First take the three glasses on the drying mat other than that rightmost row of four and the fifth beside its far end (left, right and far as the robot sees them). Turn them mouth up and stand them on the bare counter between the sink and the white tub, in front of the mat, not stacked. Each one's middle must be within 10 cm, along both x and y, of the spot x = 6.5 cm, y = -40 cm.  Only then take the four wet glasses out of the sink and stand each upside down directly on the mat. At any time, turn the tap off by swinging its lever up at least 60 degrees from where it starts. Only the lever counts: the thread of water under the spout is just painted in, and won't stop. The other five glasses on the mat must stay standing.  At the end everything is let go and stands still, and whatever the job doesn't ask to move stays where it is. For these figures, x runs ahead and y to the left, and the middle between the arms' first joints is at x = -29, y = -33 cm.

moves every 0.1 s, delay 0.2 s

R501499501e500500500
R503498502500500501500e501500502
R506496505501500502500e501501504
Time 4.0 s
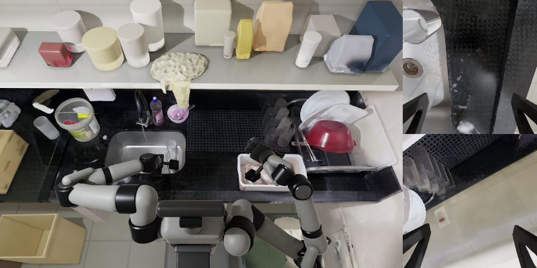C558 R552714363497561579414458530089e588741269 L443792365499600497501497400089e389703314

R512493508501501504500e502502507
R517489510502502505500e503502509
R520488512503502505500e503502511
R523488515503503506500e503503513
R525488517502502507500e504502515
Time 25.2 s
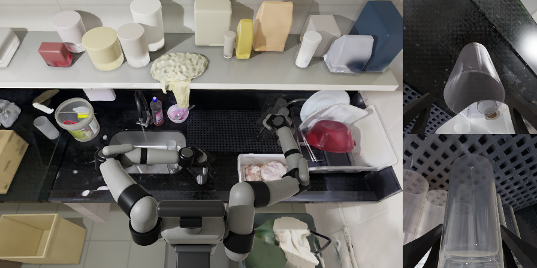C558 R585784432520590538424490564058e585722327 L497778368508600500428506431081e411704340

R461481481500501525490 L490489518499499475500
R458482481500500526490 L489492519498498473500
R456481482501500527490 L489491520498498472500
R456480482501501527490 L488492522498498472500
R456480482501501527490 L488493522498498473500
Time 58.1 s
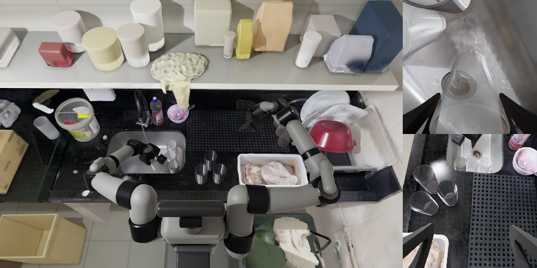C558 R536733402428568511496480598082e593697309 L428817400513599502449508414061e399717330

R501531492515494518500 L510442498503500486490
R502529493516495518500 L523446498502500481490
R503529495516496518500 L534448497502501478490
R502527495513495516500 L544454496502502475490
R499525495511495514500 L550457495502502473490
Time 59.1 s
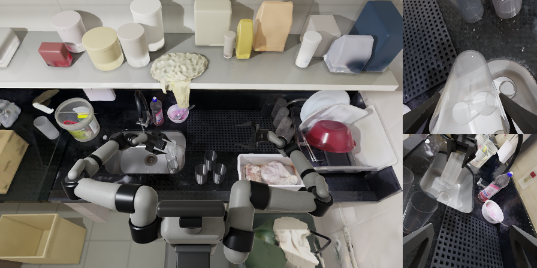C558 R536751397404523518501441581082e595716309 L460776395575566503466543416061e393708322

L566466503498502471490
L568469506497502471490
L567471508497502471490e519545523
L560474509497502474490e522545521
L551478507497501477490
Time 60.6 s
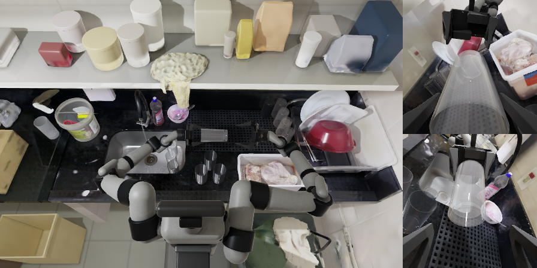C558 R536751398404524518500441580082e595716309 L505755400600500499499550413061e405734335

L500498500
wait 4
R495501500
R490503501
R479506502
R469507503
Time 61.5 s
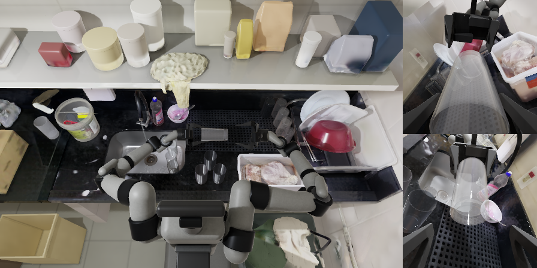C558 R536752398405524519501441580082e595717310 L505755400600500499499550413061e406734335

R465506504
R466506503
R474505502
R482503501
R491501500
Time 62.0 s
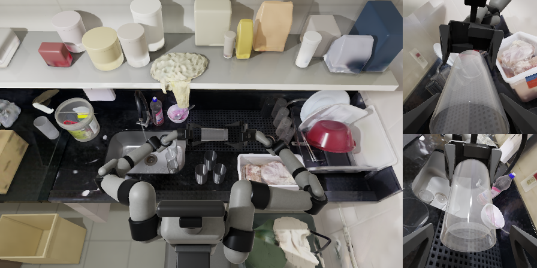C558 R522755401405524519501440580082e594722312 L505755400600500499499550413061e406734335

R495500499
R497500498
R498500498
R498501498
R498501499
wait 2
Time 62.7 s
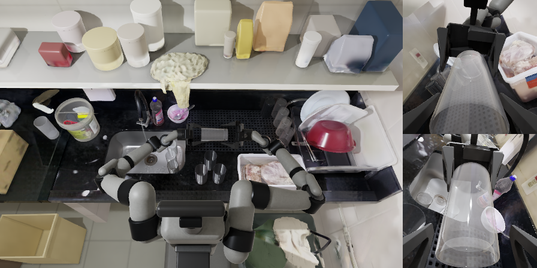C558 R520755401405524519501440580082e593723313 L505755400600500499499550413061e406734335

R499500499500499500460
R499500499500499500460
R500500499500499500460
R501499500500500501460
R501500500500500500460
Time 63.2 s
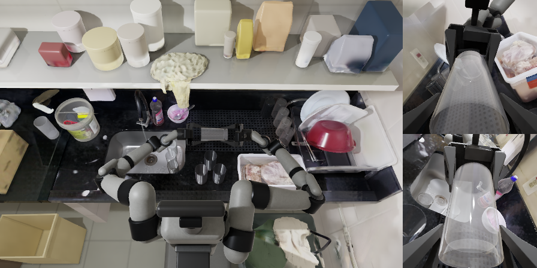C558 R519755401405524518501441580058e593723313 L505754400600499499499550414061e406734335

R500500500500500500460
hold
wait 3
L500501500500500501522
L500501500500500501522
L500500500500500500521
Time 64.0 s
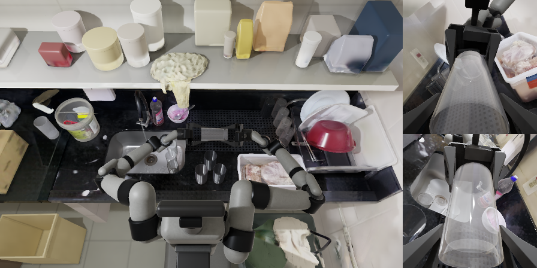C558 R519755401405524518500441580058e593723313 L505754400600499499499550414069e406734335

L500502500499500500505
L500502500
L500502500
hold
R501500500 L494501500500500503500
R502499500 L488502501500500506500
R507500501501500498490 L476503502501500513500
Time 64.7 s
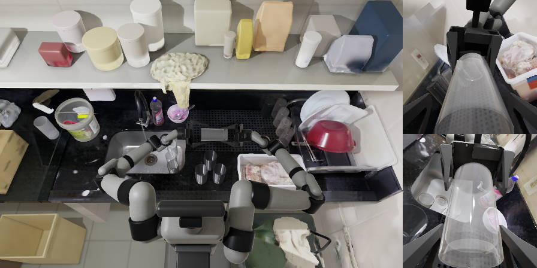C558 R519756400405524518500441581058e593723313 L505754400600500499499551414081e404731335

R511500501501499496490 L467502502503500517500
R519502504502499490490 L461507502505501522500
R525503509503499486490 L461515501506502525500
R529506515504498479490 L468527498506505526500
R529510517503498475490 L476532497507506526500
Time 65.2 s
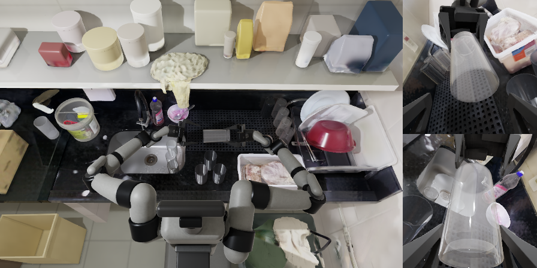C558 R526758402409538516489440580058e593721314 L489759400594534497479553418081e399721332

R529511519504498474490 L482538497507507526500
R527509520504497475490 L483540498507508525500
R529511520504497474490 L484540499507508525500
R528511520504497474490 L486539498507508525500
R527509520504498474490 L486539498508509525500
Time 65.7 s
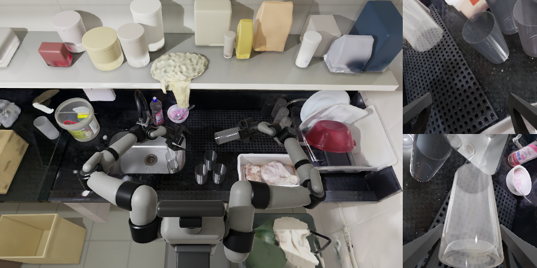C558 R540766409431571514462447576058e592719317 L480776399573568493449547428081e399715332

R528509521504498474490 L486538499508509524500
R528508520504498474490 L482537502507509524500
R529509521504498475490 L477537505507509525500
R528509520504497475490 L468535512506509524500
R528510519503497474490 L464533516505510524500e513511511
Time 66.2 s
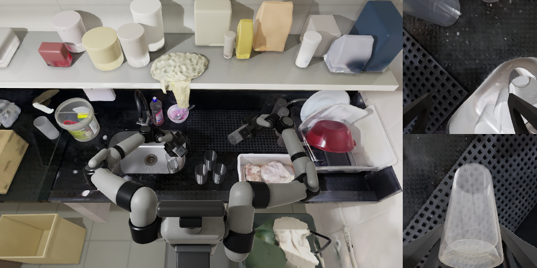C558 R554774417470594516438467571058e588719324 L471796399537593496422528444081e404715336

R525511518503497475490 L463532519504509521500
R524512517503497476490 L469531518503509517500
R520513513502498480490 L478528511502506511500
R516513510502498484490 L486522507501504507500
R510510507501499490490 L495514504500502503500
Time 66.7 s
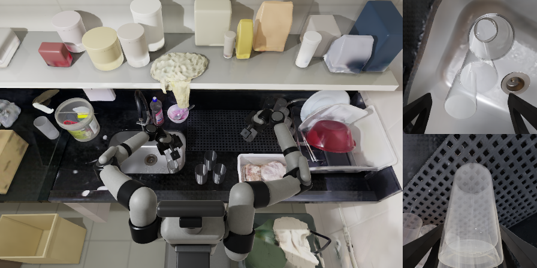C558 R568782426512597521426495567058e584722330 L453813407502600500409502458081e410720341

R506507505501500495490 L501509503
R503503503 L503504501
R502501502 L502502501
L500501502
R502499501 L500501502
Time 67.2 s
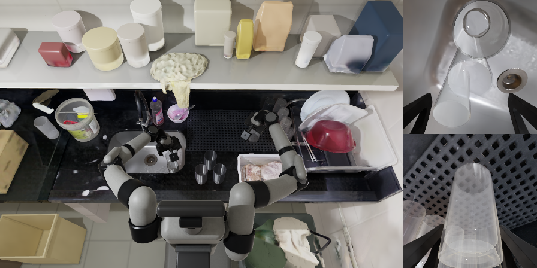C558 R570785427519596521425500566058e582723331 L453816407500600499409500459081e412722342

L500501502
hold
hold
hold
hold
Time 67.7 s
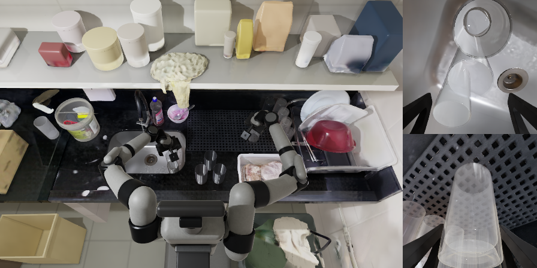C558 R570785427519596522425500566058e582723331 L453816408501600500409501459081e412723343

R500501500 L500503500501499500500
R500502500 L501507499501498500500
R500505500 L500515498500497500500
R500509500 L500522498
R500511499 L502527498
R499511499 L502527499
R499508500 L502523499
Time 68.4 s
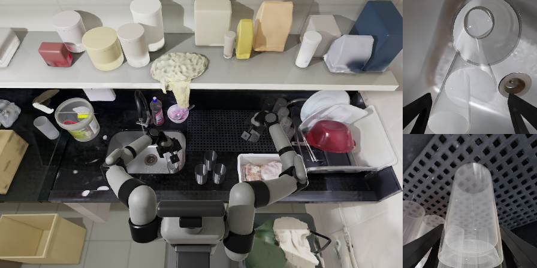C558 R571787427519596522425500566058e582724331 L452825407500600501410501456081e414727343

R500506500 L502520499
R500504499 L502514499
R500504499 L502509500
R500504499 L502504500
R500504499
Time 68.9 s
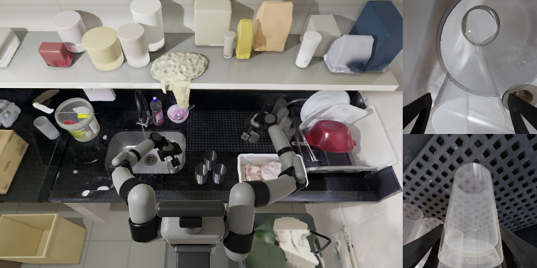C558 R571788428519596523425500566058e581725332 L453832407501600500410501456081e417732344

R500504499
R499502499
hold
hold
R500500500500500500526 L500500500500499500460
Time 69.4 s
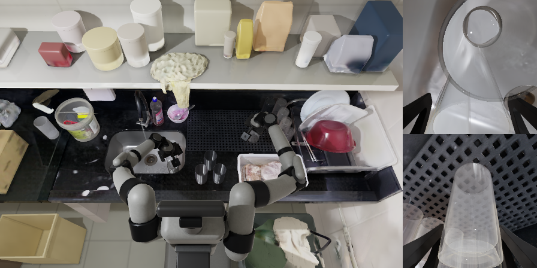C558 R571788428519595523425499566058e581725332 L453833407501600501410501456081e417733344

R500500500500500500526 L500500500500499500460
R500500500500500500524 L500500500500500500460
R499500500500500500505 L499500500500500500460
L500500500500500500460
L500500500500500500460
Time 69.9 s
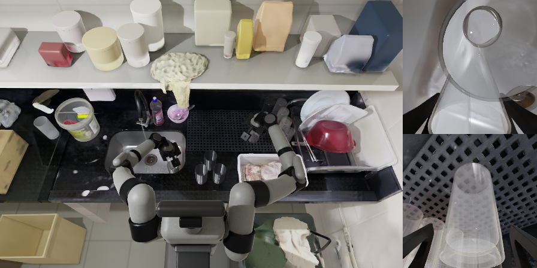C558 R571788428519595523425499566082e581725332 L453833407501600501410501456062e417733344

hold
R499494498 L500493500
R497487497 L499487500501500500490
R494477493499500502500 L498472501503499500490
R493469489499500504500 L495458505504499500490
R490464487499501510500 L494444507505500500490
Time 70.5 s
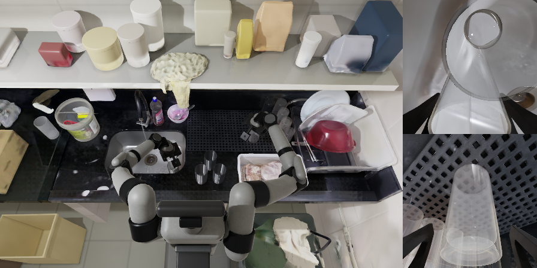C558 R568784426516596522425497566082e583722330 L454828406502600502410502456062e413728342

R488466485498502515500 L493437508507499500490
R487475483497503520500 L498437504506499496490
R486481482497503524500 L501440501504498493490
R484483483498503527500 L509446495501498487490
R483487481497502527500 L518448492500498482490
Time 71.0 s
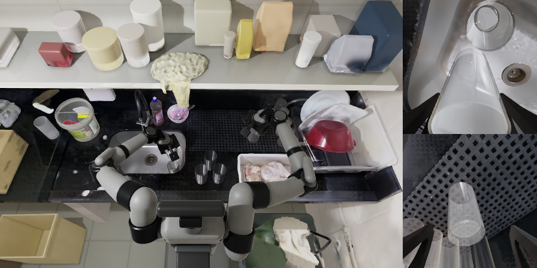C558 R561770420488597519432478569082e588716325 L454803407508599509411511456062e405715337

R482488480496502527500 L526448491499498476490
R481486481497502527500 L529449489498498474490
R483485482497502527500 L531450488498498472490
R482486481497502527500 L531451487498498472490
R481485482497503528500 L531451487497498472490
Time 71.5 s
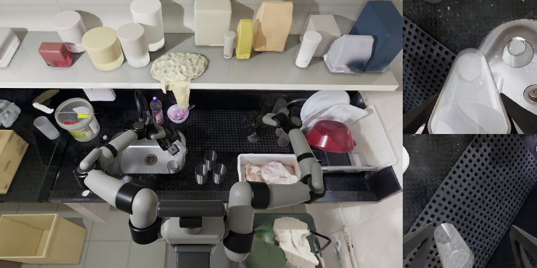C558 R551763412444581516452453574082e592714318 L467780400546589506424543451062e398707330

R482486481497503528500 L531452486497498473490
R481488480497502528500 L532452487497498472490
R481488479497502527500 L533453487498498472490
R483488482497501524500 L533462493499499472490
R485488484497501522500 L533472497501501472490
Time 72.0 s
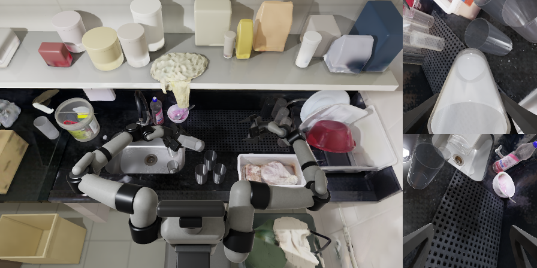C558 R541755404413546518484440578082e594715313 L483757394582558504454570445062e396708327

R489491489498501516500 L535489507503503472490
R492495491499500510500 L538500513505504472490
R496496495500500505500 L535509516505504476490
R498497497 L533510512504505478490
R499499498 L524505510504504484490
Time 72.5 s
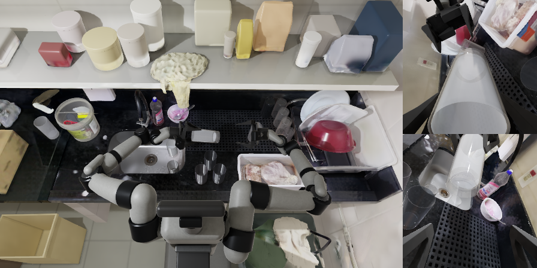C558 R537751399405525518500440580082e595717311 L500754398599513502489587451062e402725333

R499499498 L517500507503502488490
R499499498 L509495503502502493490
R499499498 L504493502501501496490
L501493501
L500493502
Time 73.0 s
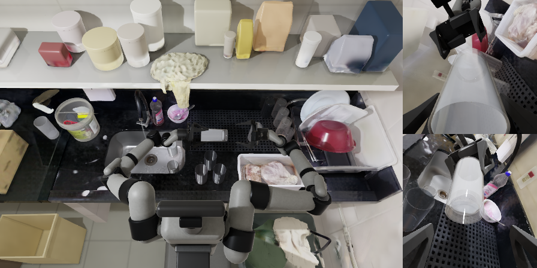C558 R537751399405524518500440580082e595717310 L506756400600501499499589454062e410738338

L500494502
L500494501
L501495501
L501496501
L500497501
L500498500
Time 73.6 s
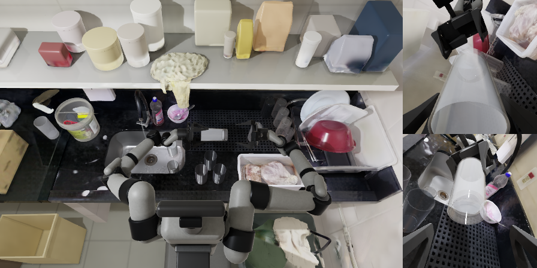C558 R536751399404524518500440580082e595717310 L506755400600500499499589454062e410738338

hold
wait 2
R495501500
R490502501
R479506502
R471510504
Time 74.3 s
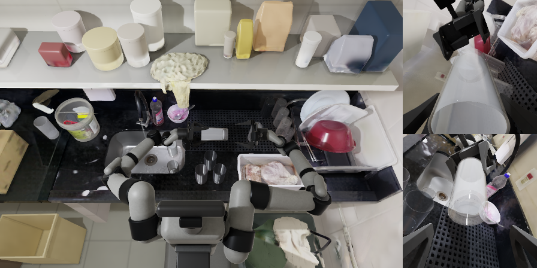C558 R535750399404522518501439580082e594718311 L506755400600500498500589455062e410738338

R465509504
R467508506
R476506505
R483503504
R492501504
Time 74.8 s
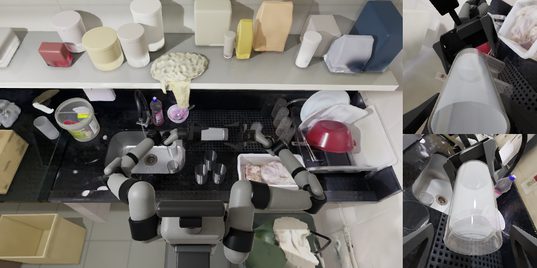C558 R521755400404522518501441580082e593722313 L506755400600500498500589455062e410738338

R497501503
R499501502
R500501502
R500501502
R500501502
hold
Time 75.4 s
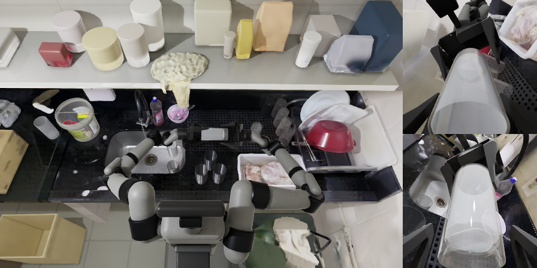C558 R519755401404523518501440580082e593723314 L506755400600500498500589455062e410738338

hold
R501500501500500500460
R501500501500500500460
R500500500500500500460
R500500500500500500460
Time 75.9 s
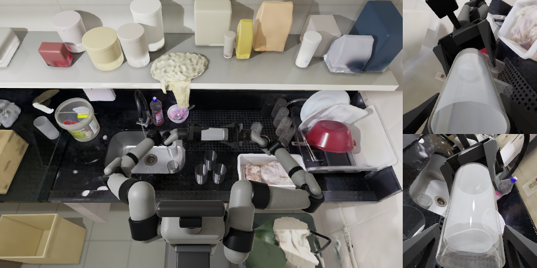C558 R519755401404523518501440580058e593723314 L506755400600500498500589455062e410738338

R500500500500500500460
R500500500500500500460
hold
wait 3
L500500500500499500521
L500500500500500500522
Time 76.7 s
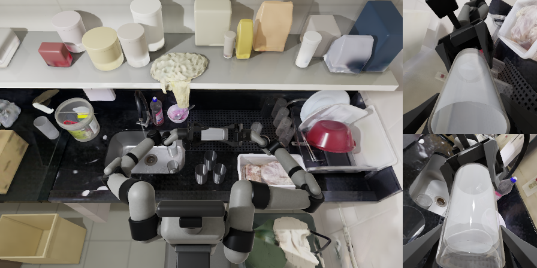C558 R519755401404523518501440580058e593723314 L506755400600500499500589455062e410738338

L500500500500500500520
L500502500500500501505
L500502499
L500502499
L500502500
